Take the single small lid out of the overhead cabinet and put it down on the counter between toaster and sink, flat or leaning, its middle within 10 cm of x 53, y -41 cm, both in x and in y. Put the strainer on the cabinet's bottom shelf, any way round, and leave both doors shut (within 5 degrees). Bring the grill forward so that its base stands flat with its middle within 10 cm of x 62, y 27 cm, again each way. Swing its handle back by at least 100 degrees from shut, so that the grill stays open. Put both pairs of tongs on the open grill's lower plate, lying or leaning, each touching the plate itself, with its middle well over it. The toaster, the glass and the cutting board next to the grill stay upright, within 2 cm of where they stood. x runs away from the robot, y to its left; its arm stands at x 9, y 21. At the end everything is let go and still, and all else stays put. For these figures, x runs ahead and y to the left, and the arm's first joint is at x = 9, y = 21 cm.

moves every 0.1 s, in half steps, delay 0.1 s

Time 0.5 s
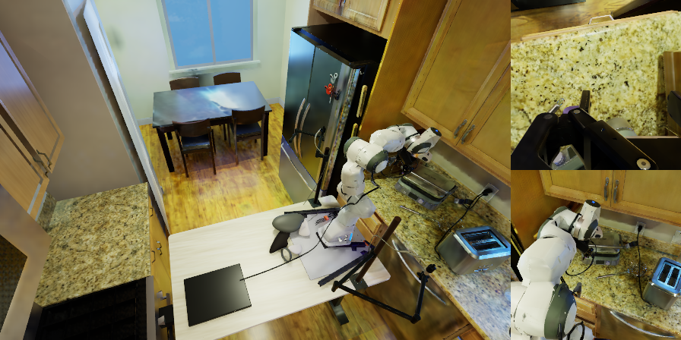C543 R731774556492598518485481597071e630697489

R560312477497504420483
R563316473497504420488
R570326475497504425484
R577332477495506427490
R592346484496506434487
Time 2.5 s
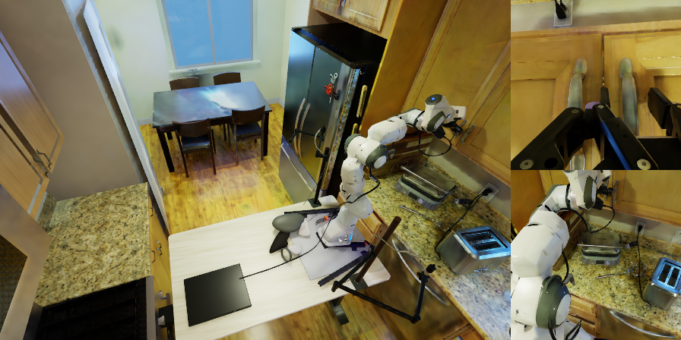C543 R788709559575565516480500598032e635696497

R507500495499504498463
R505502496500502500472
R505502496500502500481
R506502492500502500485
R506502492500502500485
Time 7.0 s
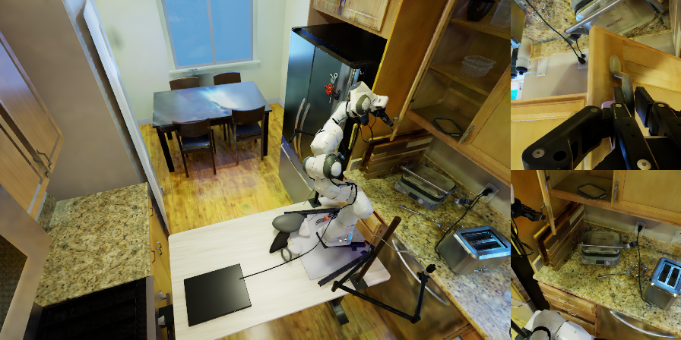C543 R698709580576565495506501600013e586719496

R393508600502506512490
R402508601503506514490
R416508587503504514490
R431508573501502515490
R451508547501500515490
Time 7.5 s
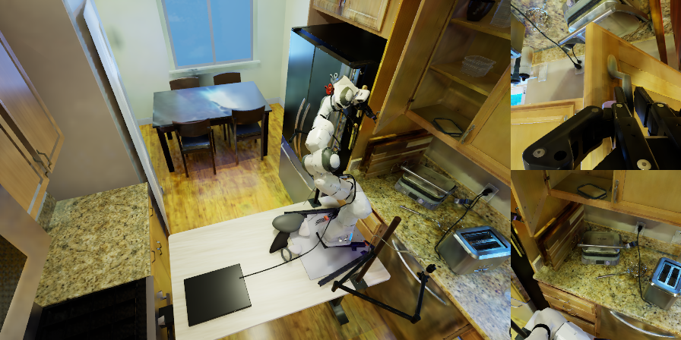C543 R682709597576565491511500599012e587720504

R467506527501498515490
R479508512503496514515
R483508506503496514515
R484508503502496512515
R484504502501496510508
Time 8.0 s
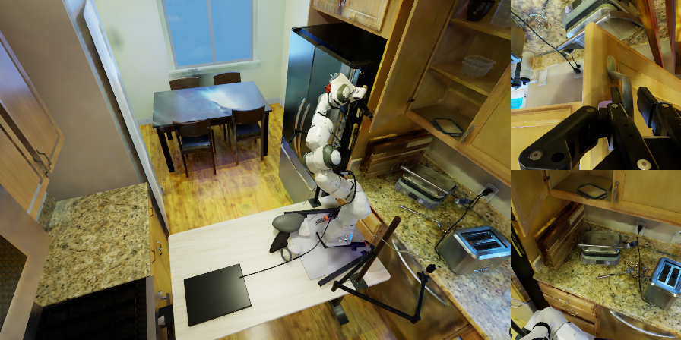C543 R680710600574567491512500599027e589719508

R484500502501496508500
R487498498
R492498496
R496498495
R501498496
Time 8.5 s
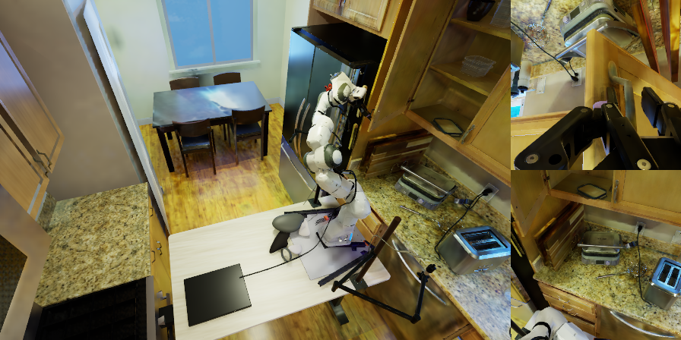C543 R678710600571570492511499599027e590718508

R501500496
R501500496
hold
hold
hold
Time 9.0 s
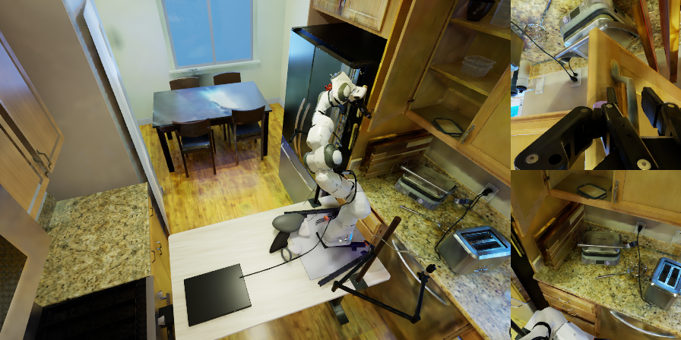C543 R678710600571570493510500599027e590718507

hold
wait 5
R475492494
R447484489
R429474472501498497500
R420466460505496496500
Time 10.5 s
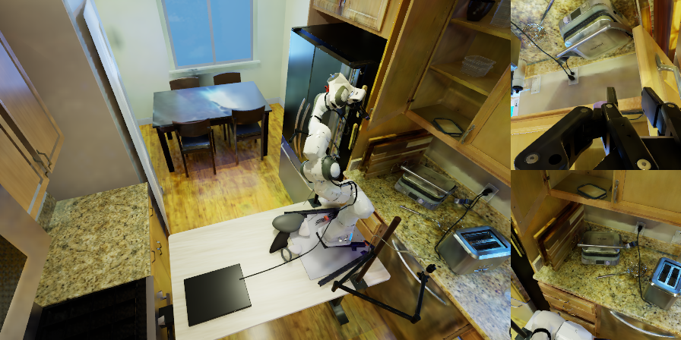C543 R671701580571570507501490599027e584722489

R650500432553502507500
R674504470557514512500
R689502494558520513500
R692500515558526515500
R695496528560530519500
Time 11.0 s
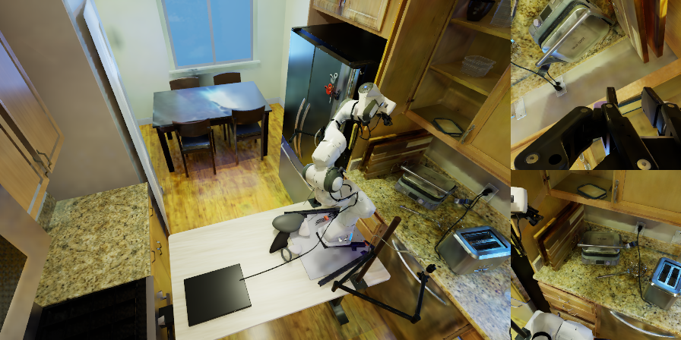C543 R702701569566569528508457590027e587720481

R693494542556530520500
R693494553554530521500
R689492565550528522500
R686490574549528523500
R683486584547526524500
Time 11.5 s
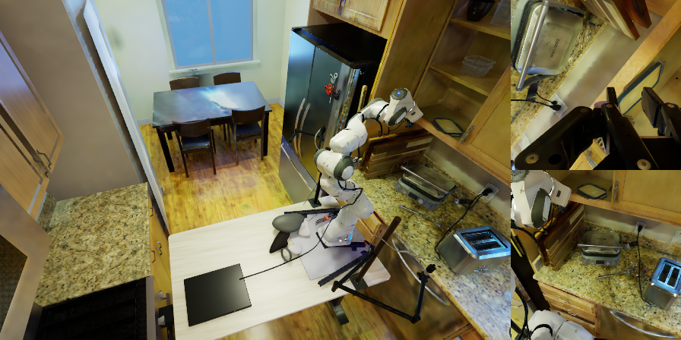C543 R737703574563567539529433569027e603707490

R683486590544526523500
R667486589540524522506
R653484584537520521506
R621480572531516516500
R594478560527514511500
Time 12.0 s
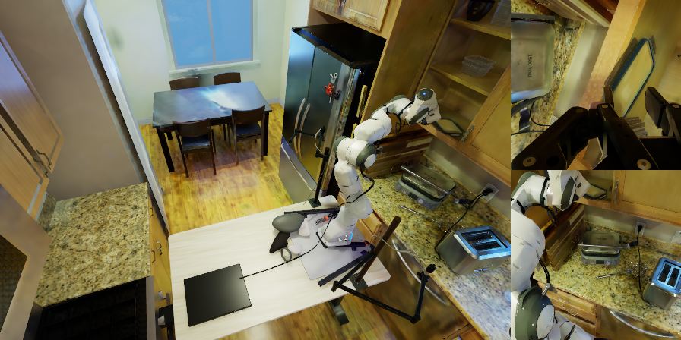C543 R766705585560566545546426549033e626698499

R557476546520510508500
R530478532514506504500
R514478522509506501500
R507480519508504499500
R506484517506504500500
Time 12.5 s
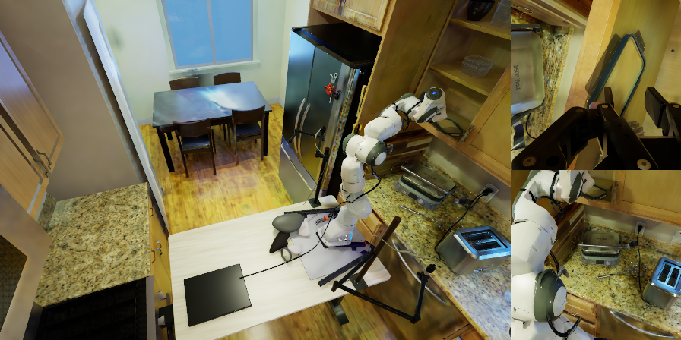C543 R772704589559565548549424544033e635696501

R505486515506504500500
R507490513504504501500
R507494508
R506496504
R504498501
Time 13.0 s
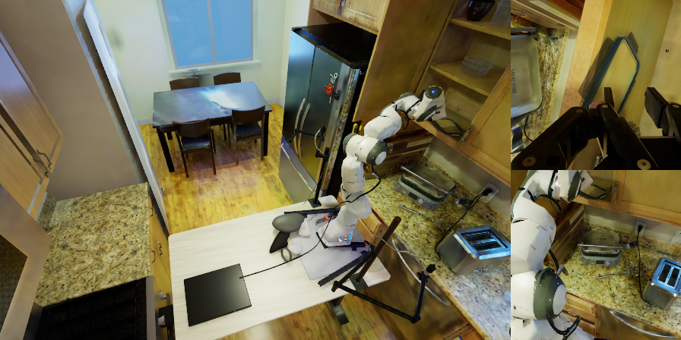C543 R772702591560564548550423541033e636696502

hold
hold
hold
hold
hold
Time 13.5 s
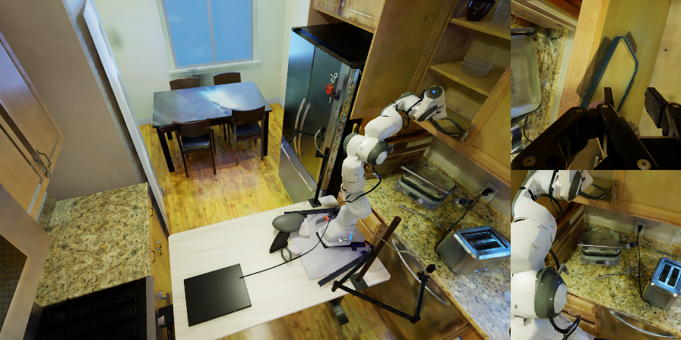C543 R773702591560564548550423540033e637696502

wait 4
R507526489496504508514
R517550481490508514515
R533586467483514525535
R544610457477518531526
R558610465477516531535
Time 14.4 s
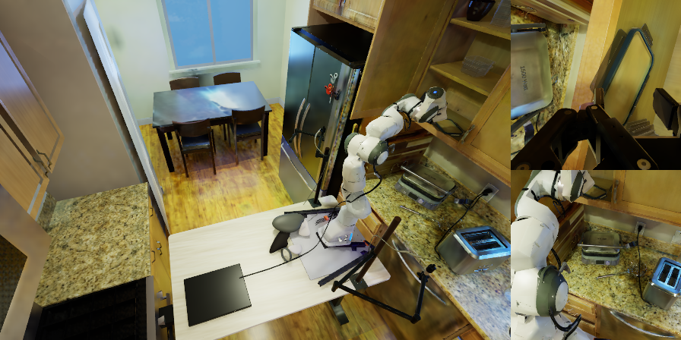C543 R776712587556572540559431542053e641696503

R568598476480514528530
R575572497488510521523
R579552512494506513514
R569534520497502510506
R558524520498500507500
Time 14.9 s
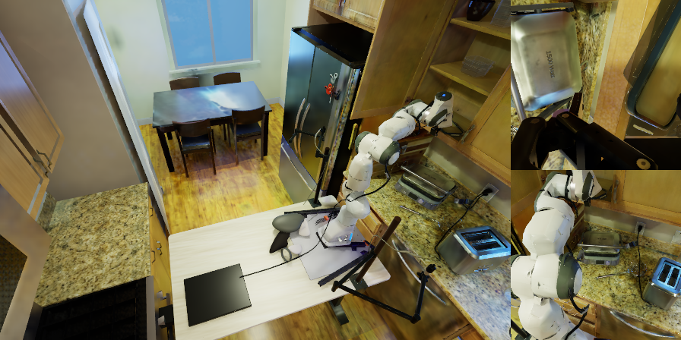C543 R789726585550581531568441543084e654697504

R537512514
R520504508
R506500504
hold
R493516498
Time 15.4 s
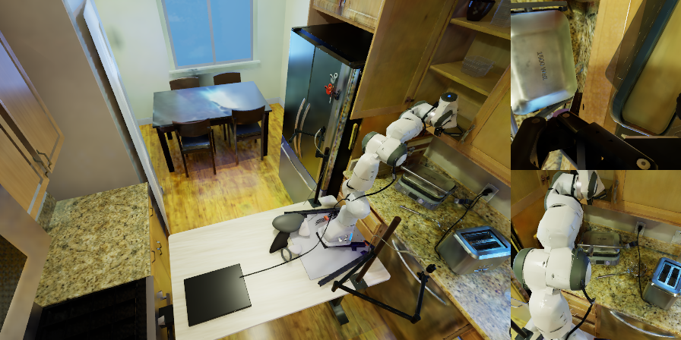C543 R794727587550581532569441543084e661698504

R492532496
R492544494
R489554493
R490552495
R490548495
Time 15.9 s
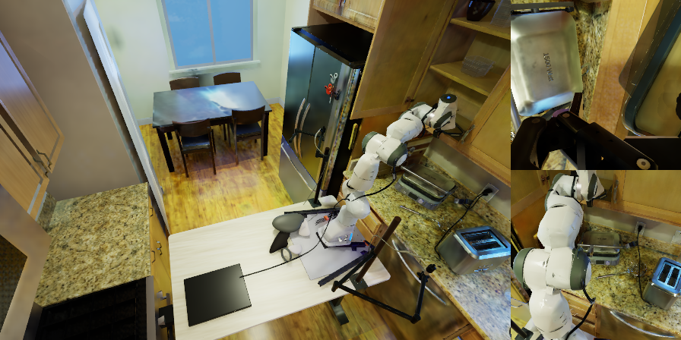C543 R793733587548583530570444544084e661698505

R490534495
R487524494
R485524493
R485524493
R485524493
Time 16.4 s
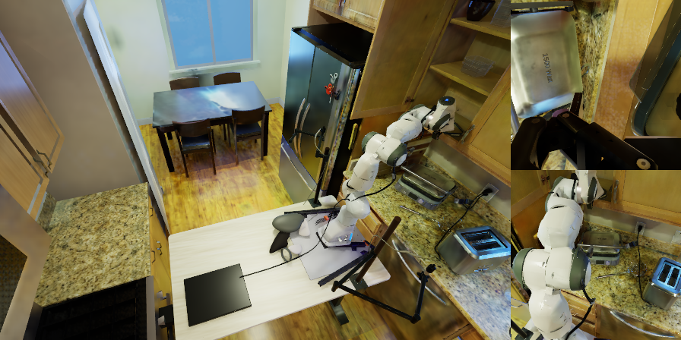C543 R794734587549582531569442543084e661698505

R485524493
R485524493
R487524492
R489524493
R491524493
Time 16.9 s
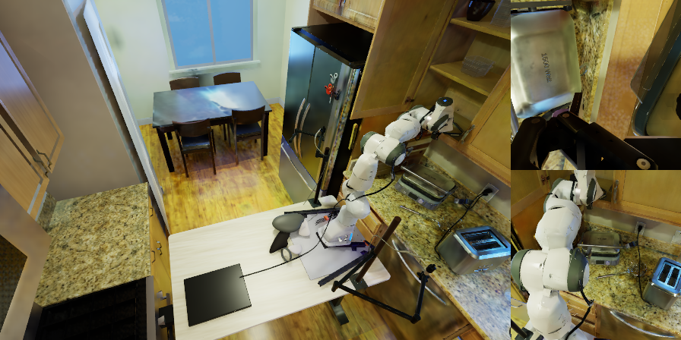C543 R793734587550581531568441543084e659698504

R494522494
R494522496
R494522496
R494522496
R494522496
R494522496
R494522496
R496522495
R496522495
R496522495
R487522492
R477520489
R467520484
R461520480
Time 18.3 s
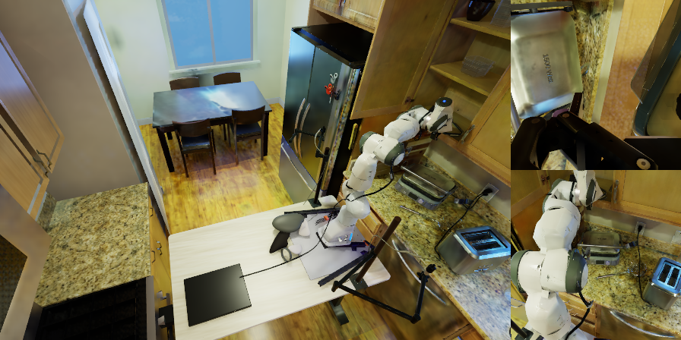C543 R791734586550580531569441541084e656697504

R457520479495498504500
R456520477495498504500
R466520482495496504500
R476520487495496504500
R485520493495496504500
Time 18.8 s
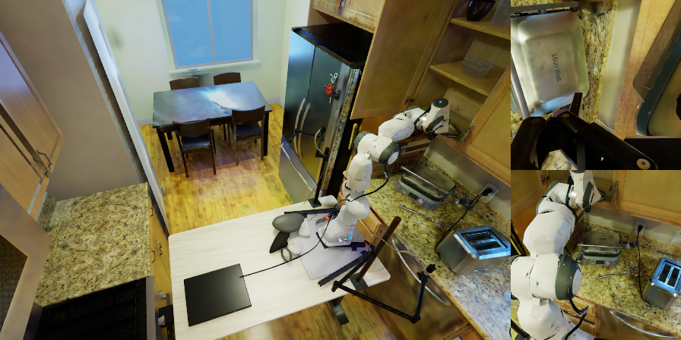C543 R786734583551580530569440541084e650696504

R490520497496494506500
R496496499498494505500
R499472503498494505500
R493438498498494505500
R489404498497494503500
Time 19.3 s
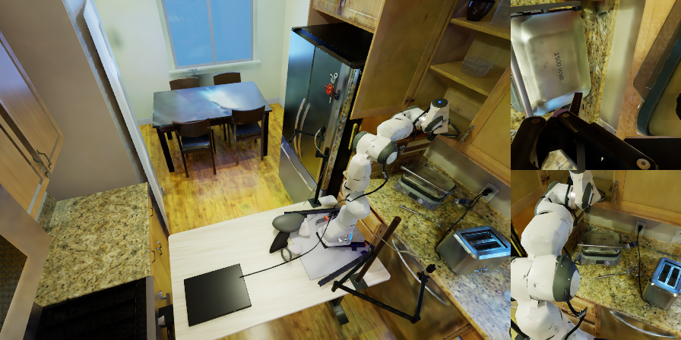C543 R784733582549582529571443541084e648696504

R481380494
R472370493502494495500
R467392486510494481483
R466416482518494468483
R466442476524494455468
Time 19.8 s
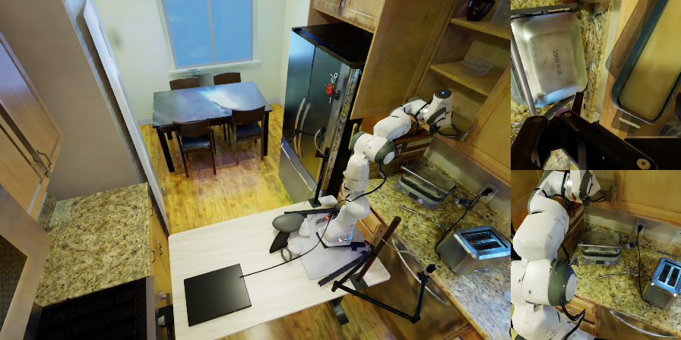C543 R780717580555576535566435538068e641696502

R464462470528494448478
R464476470523496451477
R467480472519496459487
R472480482511496471493
R483476495504496482500
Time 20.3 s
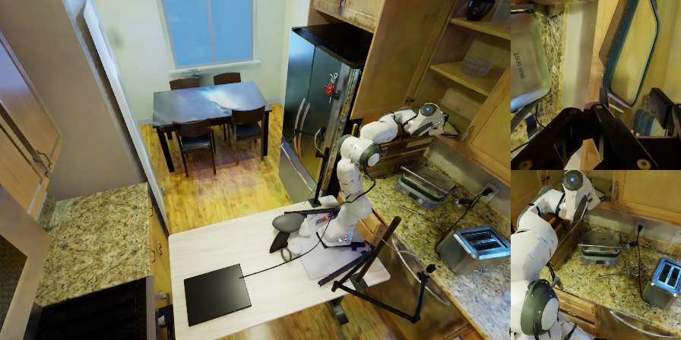C543 R776716575570557544550418528042e627697499

R491470505502494489500
R496466514501494491500
R500464517501494491500
R502464518501494491500
R502470516500494494500
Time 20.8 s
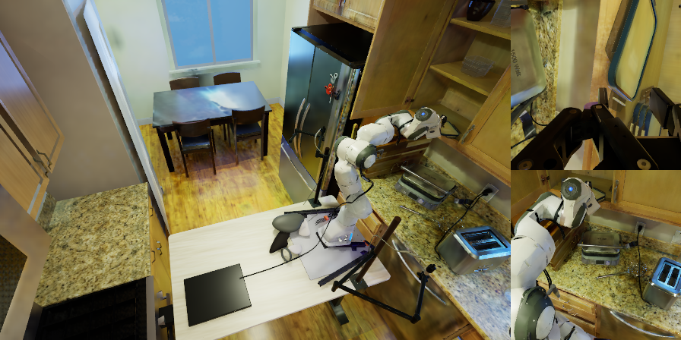C543 R774715574572554544546416528041e623698498

R503476514501496496500
R505484509
R506492506
R506500504
R506502504
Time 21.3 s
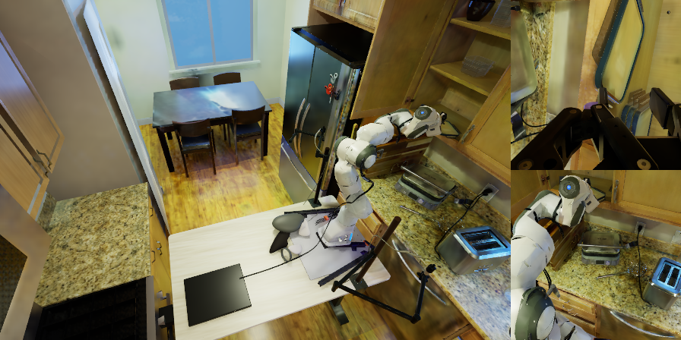C543 R774712575572552545544415528041e624698498

R505504502
R503502503
hold
hold
hold
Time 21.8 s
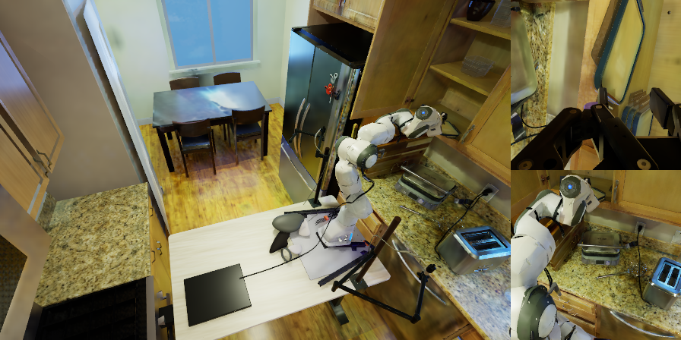C543 R775713576572553545544415528041e625698498

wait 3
R501502497e501500497
R511506490501504497500e505498496
R523510481504506492500e512496492
R537518472504510486500e521494486
R546528467506514481500e527494482
R544538469508514480500e533492480
R535544479511512477500e536492481
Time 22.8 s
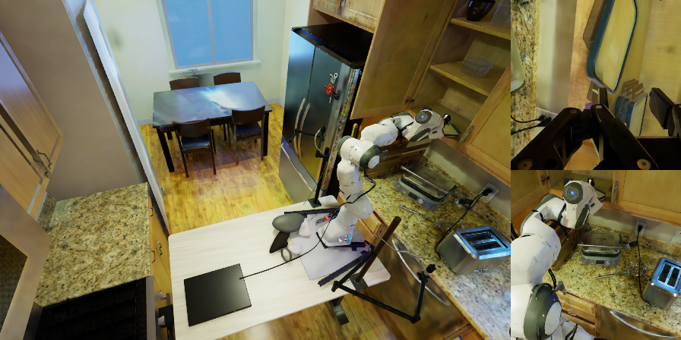C543 R783714571580543542536410523041e630697496

R524544489513508476500e538494480
R508546499517502475500e536494483
R493546511517498477500e535496485
R479546518518492479500e532496489
R466542525517490481500e528498490
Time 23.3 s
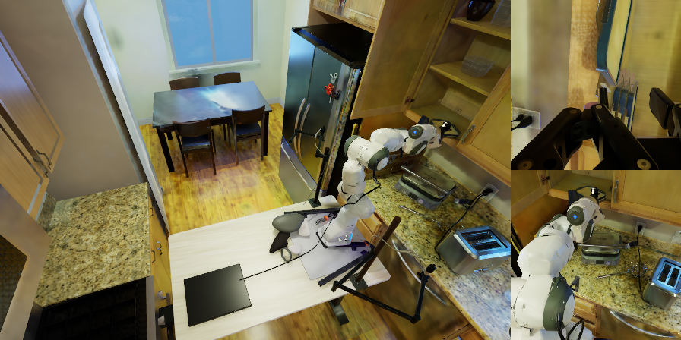C543 R785721572586527544522404516041e636696494

R462538524516488486500e525498491
R461532522515488488500e516500492
R466522516513490493500e511500494
R475514509508494497500e502500495
R482508504506496500500
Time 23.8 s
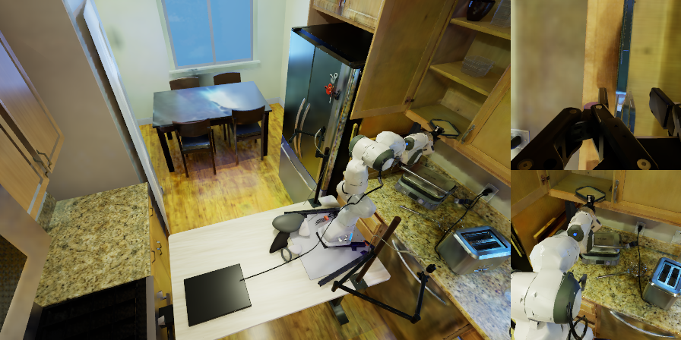C543 R781726575585517551513401510041e641695493

R485502501
R487502500
R487504500
R487504500
R487504500
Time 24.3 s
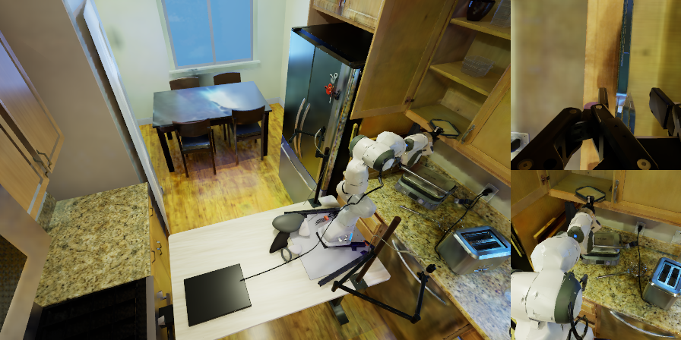C543 R781726576584516551513401509041e641695493

R491504499
R493500498
R495498498
R495496498
R497498497
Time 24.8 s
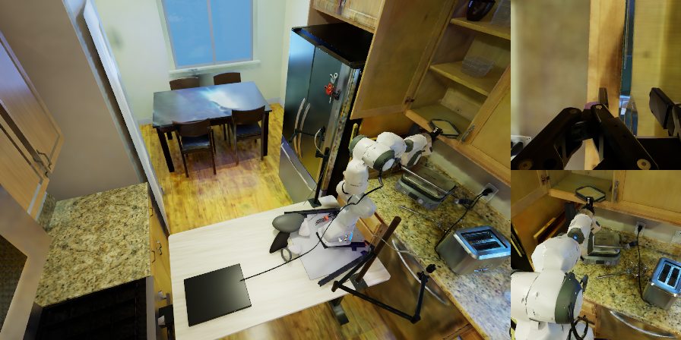C543 R780726576584515552513401508041e641695493

hold
hold
hold
R511502507498500501494
R519504512498500501494
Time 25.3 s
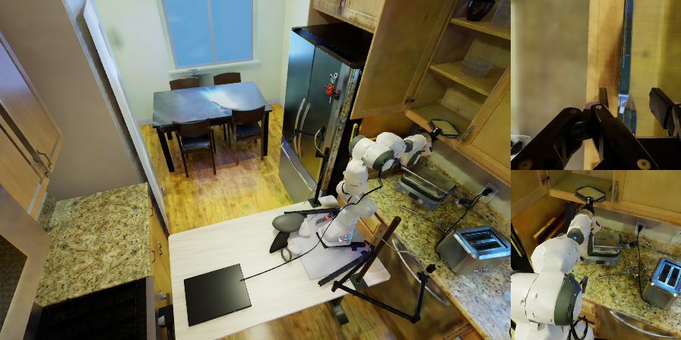C543 R779726575584515552513401508040e641695493

R535504521
R552506533
R563504539
R570502543
R558502537
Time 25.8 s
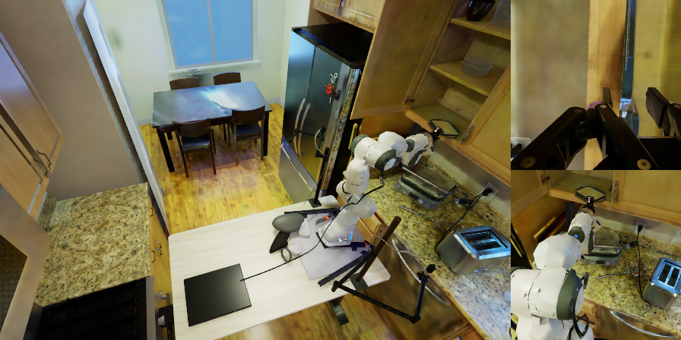C543 R784727578584516552514401508035e645695495

R544500529
R531500521
R522498515
R519498512
R519498510
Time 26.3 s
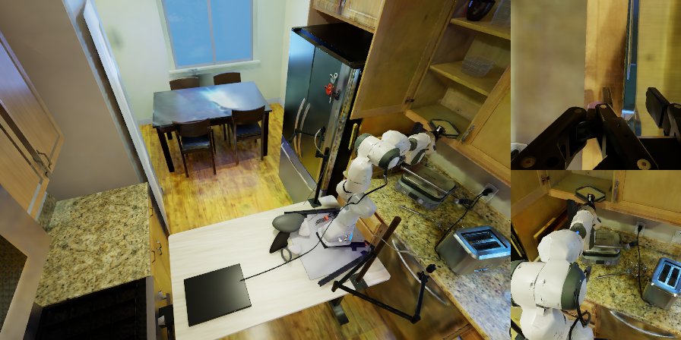C543 R787727580584516553514401508035e649696497

R517500507499502498465
R516502503497502499464
R511502500498502501467
R506500498500502500476
R501500496500500500484
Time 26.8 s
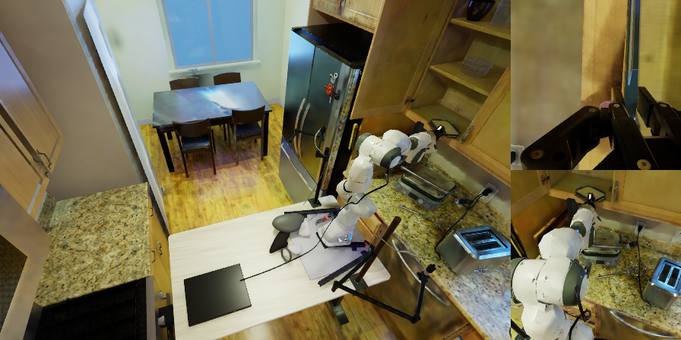C543 R789726582584515552513401508015e651696498

R499508496498500501485
R497514497498500501485
R497514497498500501485
R497514497
R497514497
R497514497
R497514497
R497514497
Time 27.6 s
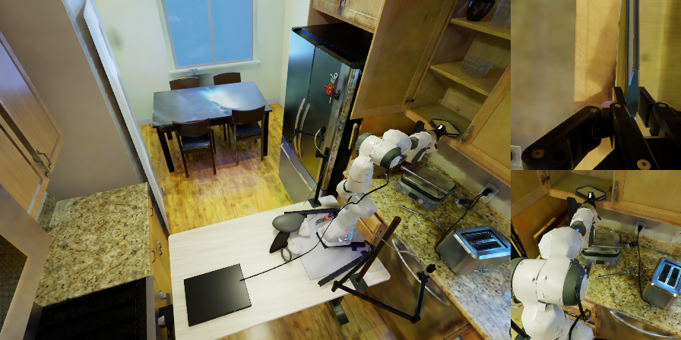C543 R790726582584514552512401507014e651696498

R497512497
R497512497
R497512499
R497512499
R497510499
R497510499
R497510499
R497510499
R497510499
R497510499
R497508499
R497508499
R497508499
R497508499
R497508499
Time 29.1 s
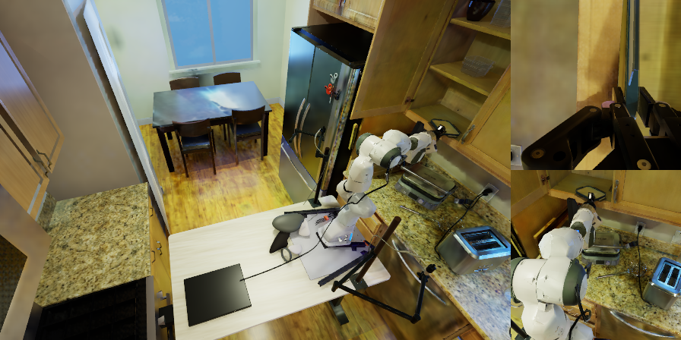C543 R789726581584514552512401508015e650696498

R497508499
R497508499
R497508499
R497508499
R497506499
R497506499
R497506499
R498506501
R498506501
R498506501
R498506501
R498506501
R498506501
R498506501
R489482493
R479460488
R451442471496500508490
R424424455495500510490
R382428430491500518490
R348438412491500522490
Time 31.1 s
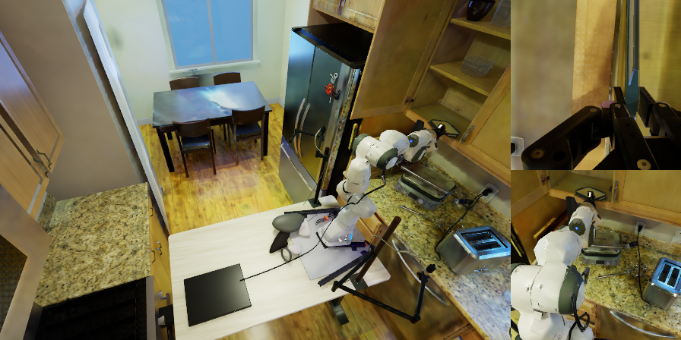C543 R784722577584520551516402513014e640697492

R325458401491500529490
R312480395490500531490
R318512401487500536490
R331540405484500540490
R360556422484500538490
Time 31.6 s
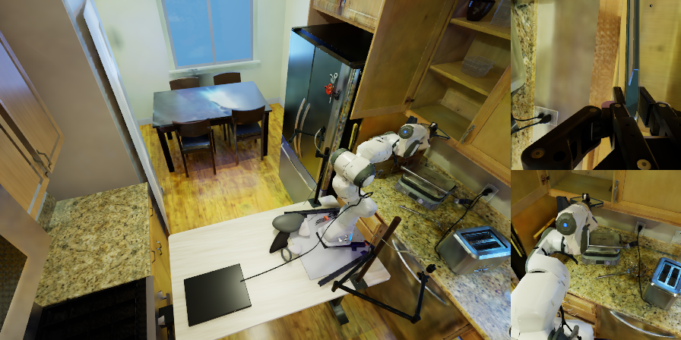C543 R753725559576548544540412527013e611706471

R391526439492500524487
R436484463501500510487
R468458482508498499487
R488444496511498494490
R498438501513498493490
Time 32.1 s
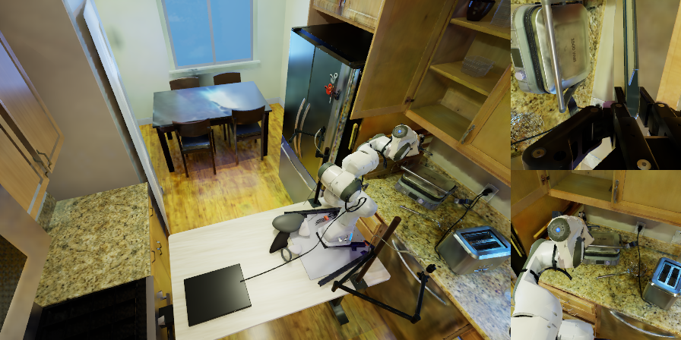C543 R742733552570559540549419532013e600715463

R501436504513498493490
R501432504512498492490
R501438504510500492490
R503452503508500493490
R503474501505502496490
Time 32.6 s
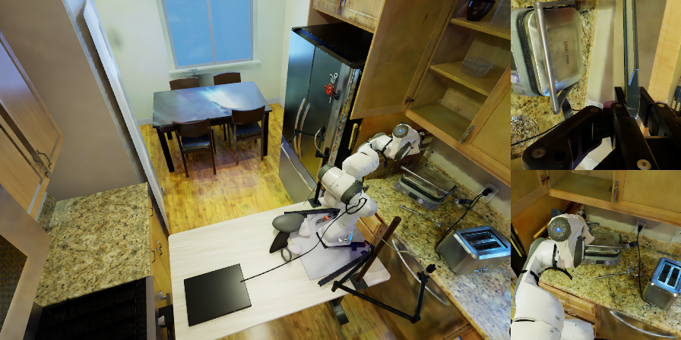C543 R741726552571555544546416530013e600716461

R505490502
R503500503
R503504503
R503504503
R503504503
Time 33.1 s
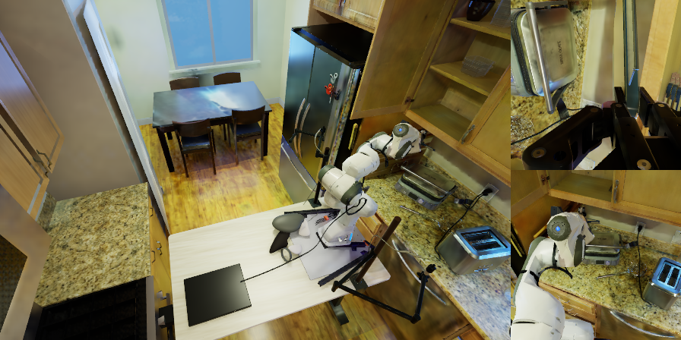C543 R742725552572554544546416528013e600716461

R503502503
R501502504
hold
hold
hold
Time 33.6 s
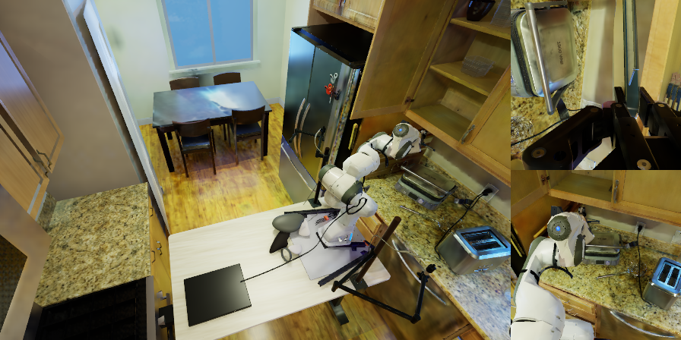C543 R742725553572554544546416528013e601715461

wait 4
R506502494e501498502
R522506484501502504490e506490511
R546510469505504507490e514480522
R579518447508508510490e524466538
R610522423508510512490e538452552
R638530394508514512490e554442563
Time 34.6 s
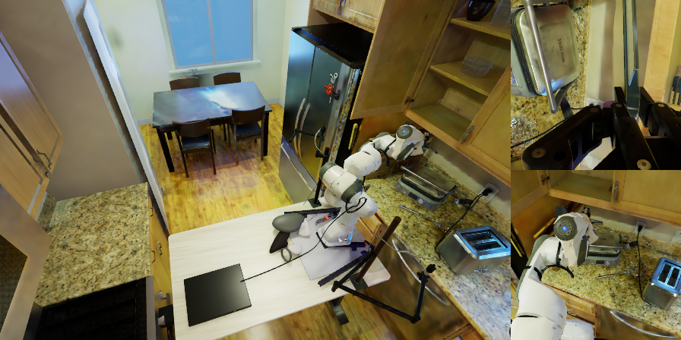C543 R751729545571556543552417521013e604712466

R659536363510518511490e570434573
R673548328510524509490e586432575
R676560291509532507490e601434576
R627544344506524504490e581452556
R620554319503528503490e590456551
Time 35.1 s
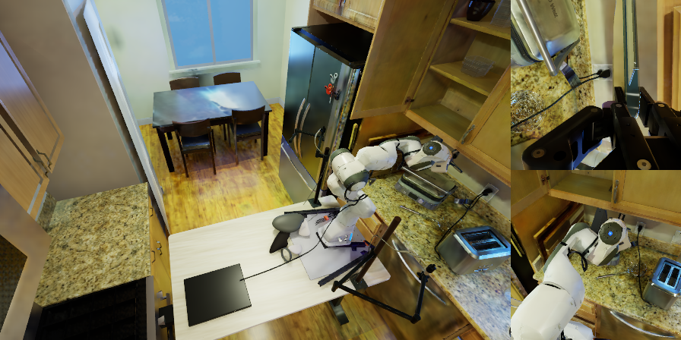C543 R777738514575557535559419506013e614703476

R613566281503534503490e601460547
R586550323501526502490e580472535
R578568277498534501490e594472532
R563582240496542501490e607476528
R544564295494532502490e586484520
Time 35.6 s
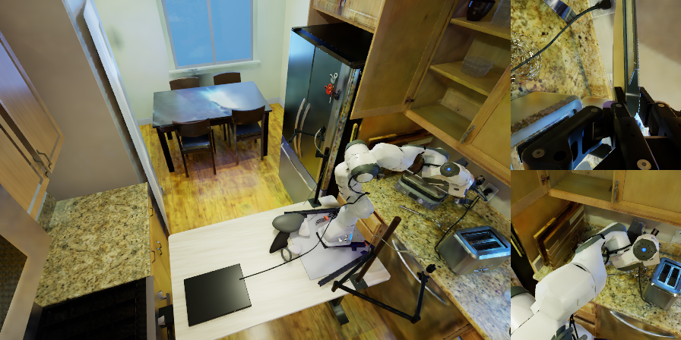C543 R791750475580557518559420489013e629698482

R525580260491536503490e597486516
R502588236489542504490e606492511
R498566297490532501490e583496507
R475578275486536507490e591500499
R454578270484538508490e594504494
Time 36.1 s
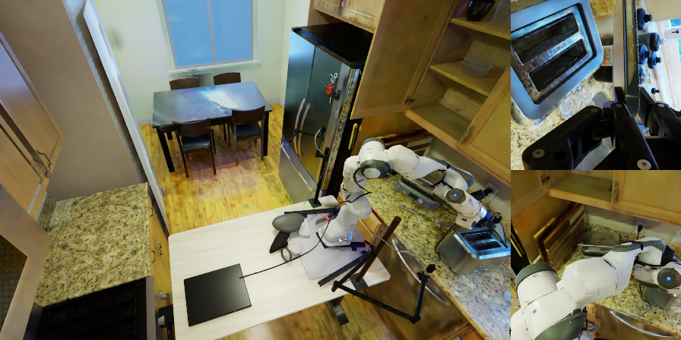C543 R789767430579560493558422477013e644696484

R428586254482542510490e596508489
R411586262481540513490e592512484
R414572299483534512490e583514481
R431552348484526510490e566512483
R461530401487516507490e548510487
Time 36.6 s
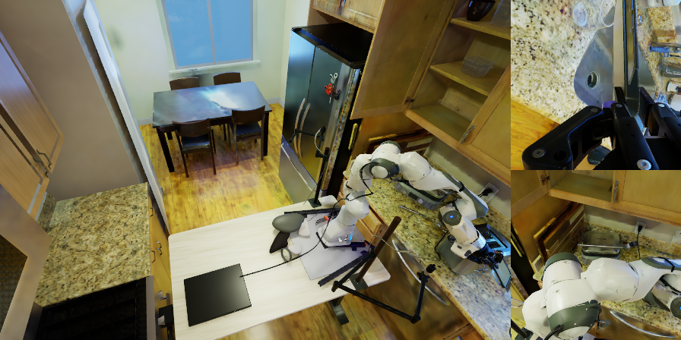C543 R770784387568565466556424467013e657697482

R488510449492506503490e531506493
R505498477
R509492490
R507490495
R505490496
